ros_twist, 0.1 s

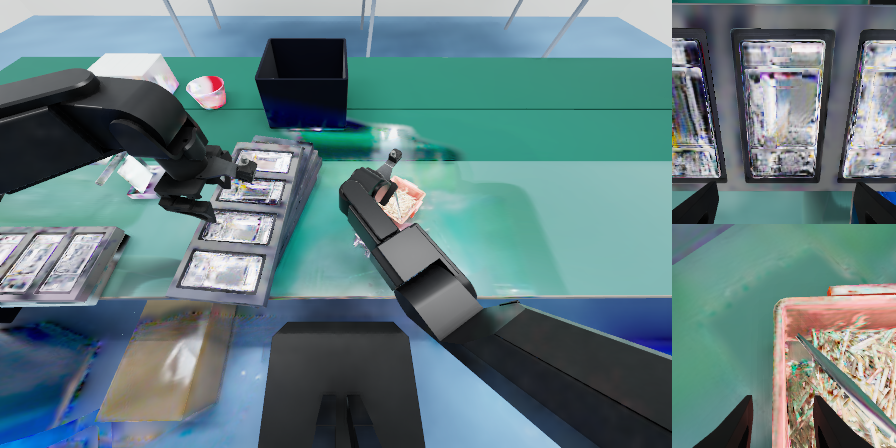R 633 -125 62, 51 -44 -74, -66 -75 -1, 33. L 454 249 244, 0 0 -100, -100 9 0, 76. Base. Camera 217 23 573, 49 0 -87, 0 -100 0

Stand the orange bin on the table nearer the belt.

right_twist: {linear: {x: -0.001, y: -0.003, z: -0.004}, angular: {x: 0.00, y: 0.00, z: 0.00}}
right_gripper: {position: 0.034}
left_twist: {linear: {x: 0.000, y: 0.000, z: 0.000}, angular: {x: 0.00, y: 0.00, z: 0.00}}
left_gripper: {position: 0.076}
cmd_vel: {linear: {x: 0.000, y: 0.000}, angular: {z: 0.00}}
